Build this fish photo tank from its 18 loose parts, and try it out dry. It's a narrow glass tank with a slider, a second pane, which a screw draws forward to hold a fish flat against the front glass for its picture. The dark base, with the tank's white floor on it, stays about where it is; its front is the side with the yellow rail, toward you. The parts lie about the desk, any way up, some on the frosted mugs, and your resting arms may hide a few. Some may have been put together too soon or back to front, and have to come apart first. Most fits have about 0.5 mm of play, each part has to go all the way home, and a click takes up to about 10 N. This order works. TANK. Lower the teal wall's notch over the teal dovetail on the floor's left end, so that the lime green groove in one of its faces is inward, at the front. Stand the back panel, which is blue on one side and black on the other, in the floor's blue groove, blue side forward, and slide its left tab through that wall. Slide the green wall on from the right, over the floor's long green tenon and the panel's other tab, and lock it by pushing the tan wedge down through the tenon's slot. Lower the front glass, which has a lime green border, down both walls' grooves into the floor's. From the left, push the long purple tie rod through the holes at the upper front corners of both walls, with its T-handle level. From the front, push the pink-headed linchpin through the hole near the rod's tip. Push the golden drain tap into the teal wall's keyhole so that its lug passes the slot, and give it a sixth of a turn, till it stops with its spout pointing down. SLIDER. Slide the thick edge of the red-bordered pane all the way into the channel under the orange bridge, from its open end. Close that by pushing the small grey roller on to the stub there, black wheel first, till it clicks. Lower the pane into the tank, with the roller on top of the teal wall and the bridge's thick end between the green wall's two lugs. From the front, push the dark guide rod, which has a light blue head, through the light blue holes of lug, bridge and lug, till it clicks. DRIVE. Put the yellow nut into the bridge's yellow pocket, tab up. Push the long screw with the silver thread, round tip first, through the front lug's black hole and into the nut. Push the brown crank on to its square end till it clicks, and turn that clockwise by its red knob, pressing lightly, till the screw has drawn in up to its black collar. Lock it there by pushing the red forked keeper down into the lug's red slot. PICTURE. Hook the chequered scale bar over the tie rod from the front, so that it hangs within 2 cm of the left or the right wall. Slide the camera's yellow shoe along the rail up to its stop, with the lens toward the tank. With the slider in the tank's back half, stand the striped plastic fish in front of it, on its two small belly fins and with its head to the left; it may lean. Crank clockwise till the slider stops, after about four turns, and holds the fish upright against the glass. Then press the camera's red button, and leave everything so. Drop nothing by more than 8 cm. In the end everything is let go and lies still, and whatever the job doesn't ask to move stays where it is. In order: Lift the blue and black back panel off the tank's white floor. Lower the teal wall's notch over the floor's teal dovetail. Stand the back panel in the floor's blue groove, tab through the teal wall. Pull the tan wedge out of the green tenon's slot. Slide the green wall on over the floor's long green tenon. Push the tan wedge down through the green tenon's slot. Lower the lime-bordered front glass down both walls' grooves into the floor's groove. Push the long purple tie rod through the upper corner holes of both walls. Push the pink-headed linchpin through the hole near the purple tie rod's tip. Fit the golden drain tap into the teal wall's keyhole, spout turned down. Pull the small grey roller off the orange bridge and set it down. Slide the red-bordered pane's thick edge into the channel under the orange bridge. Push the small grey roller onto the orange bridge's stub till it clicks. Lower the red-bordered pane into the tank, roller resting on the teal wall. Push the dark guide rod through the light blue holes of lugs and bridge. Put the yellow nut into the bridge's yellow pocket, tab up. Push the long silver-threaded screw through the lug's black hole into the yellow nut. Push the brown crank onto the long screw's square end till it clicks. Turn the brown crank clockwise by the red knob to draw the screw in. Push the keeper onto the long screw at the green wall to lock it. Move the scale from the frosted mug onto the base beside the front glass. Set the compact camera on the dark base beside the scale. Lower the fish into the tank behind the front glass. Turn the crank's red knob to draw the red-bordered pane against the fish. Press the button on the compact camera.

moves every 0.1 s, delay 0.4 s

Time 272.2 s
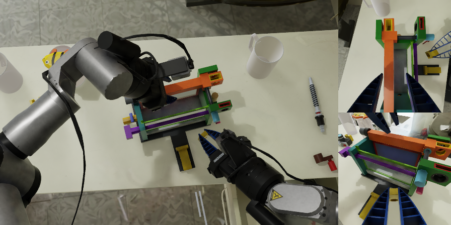C574 R519754311444548568577500563015e611680249 L498740331549586514527500404045e421680272

R510474550501514499490e486494516 L457500462e466491455
R516486545499515499490 L462501467500499501500
R517498535497512498490 L470500474
R513501528498509499490 L476500478
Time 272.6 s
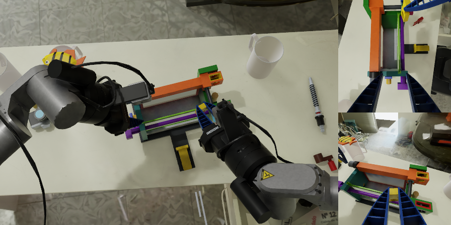C574 R518737325456547576587502549015e608674258 L477738316550585513526500404045e401678257

R510503519499507499490 L485500485
R506502512499505499490 L490501490500499501500
R502500505 L496500495
R500498503 L499500498
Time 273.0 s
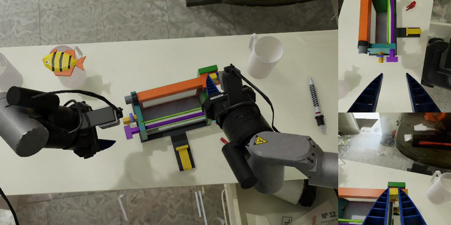C574 R525733342473551582595501531015e603672263 L462738304549586514527500404045e390673243

hold
hold
hold
hold
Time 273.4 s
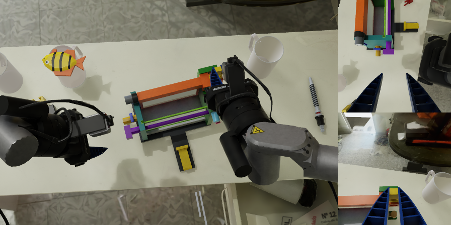C574 R527734345478552583597500525015e601672265 L458738301549586514527500404045e387669239

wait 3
R498502499
R498503499500500501490
R499505499
R501506499
R501506499
R501506499
R501505499
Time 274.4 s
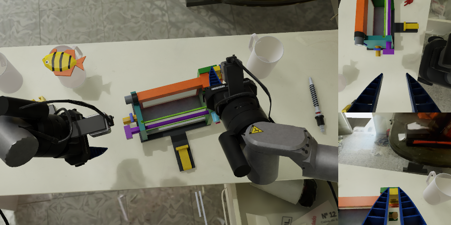C574 R527734346478551583597501526015e600673265 L458738301549586514528500404045e387669239

R500504498
R501503499
R501503499
R501503498
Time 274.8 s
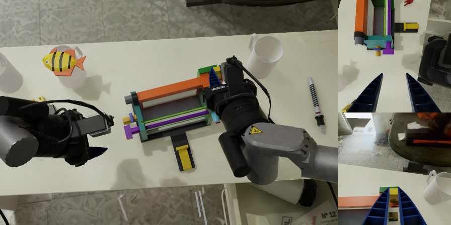C574 R527735346478551583597501526015e600674265 L458738301549586514528500404045e387669239

R501503498
R501503499
R501502499
R501502499
R501502499
R501502499
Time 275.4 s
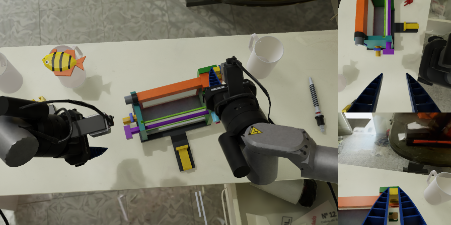C574 R527735346477551583597501526015e600674265 L458738301549586514528500404045e387669239

R501502499
R501502499
R501500499
R501498499500499500490
R501495499
R500491501
R499494502
R499498502
R499500502
R498502502
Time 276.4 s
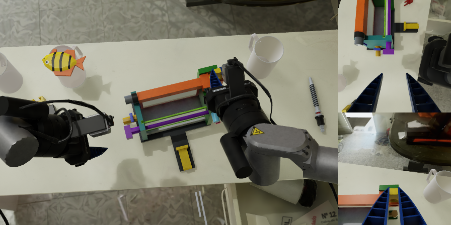C574 R527736345477552582597501526015e601673264 L458738301549586514528500404045e387669239

R498500502
R499498501
R499496501
R499496502
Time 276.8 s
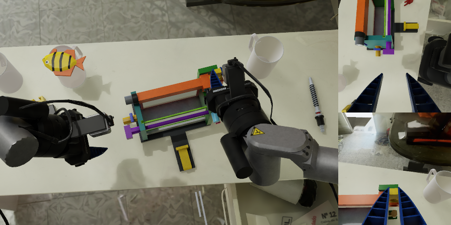C574 R527736345477552582597501526015e601673264 L458738301549586514528500404045e387669239

R499496502
R499496502
R499497501
R499497501
R499498501
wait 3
R500504500
R500508500
R499511498
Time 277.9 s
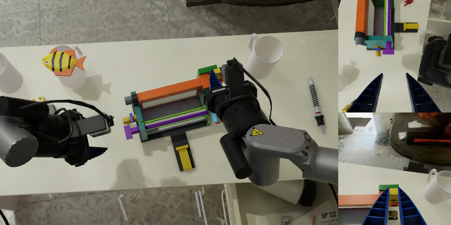C574 R527737345477552583596501526015e601674264 L458738301549586514528500404045e387669239

R499510498500500500490
R499508498
R500508498
R500508498
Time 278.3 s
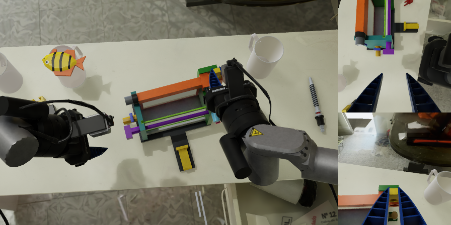C574 R527737346477551583596501526015e600675264 L458738301549586514528500404045e387669239

R500508498
R499508498
R499506498
R499504498
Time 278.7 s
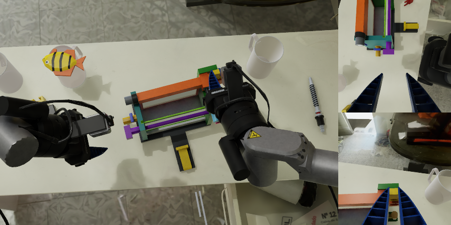C574 R527740346477550583596501526015e600677264 L458738301549586514528500404045e387669239

R500503498
R500503498
R500503499
R500502499
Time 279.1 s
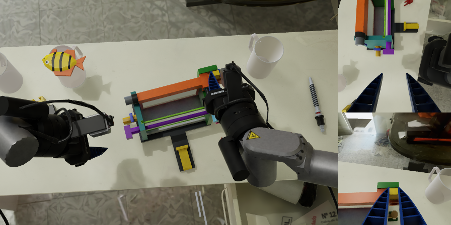C574 R527741346477550583597501526016e600678263 L458738301549586514528500404045e387669239

hold
hold
hold
R500500500500500500524
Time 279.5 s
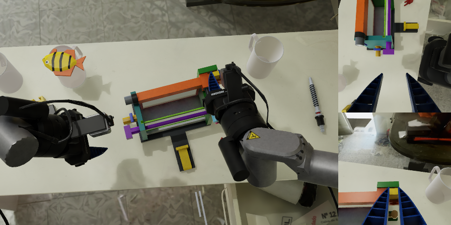C574 R527742346477550583596501526016e600678263 L458738301549586514528500404045e387669239

R500500500500500500524
R500500500500500500517
hold
hold
hold
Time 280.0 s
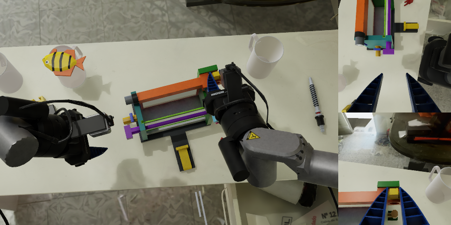C574 R527742345477551583596501526029e600678263 L458738301549586514528500404045e387669239

hold
R502494492
R505489484
R507487481
R507487481
R513493488
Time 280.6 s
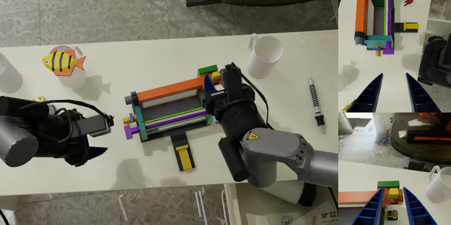C574 R527742345477551583596501526038e600677263 L458738301549586514528500404045e387669239

R520501495501501501500
R536508497
R545512494500503500500
R558519492500504499500e528497466
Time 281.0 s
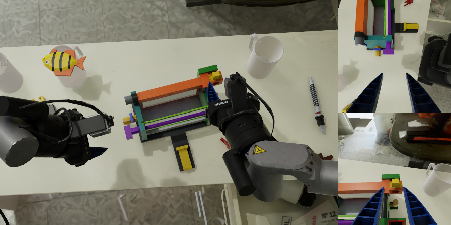C574 R529737337476551583596501527038e605675260 L458738301549586514528500404045e387669239

R560524488500503500500e528498462
R566530486499505499500
R564532485499505498500
R563532485499504498500
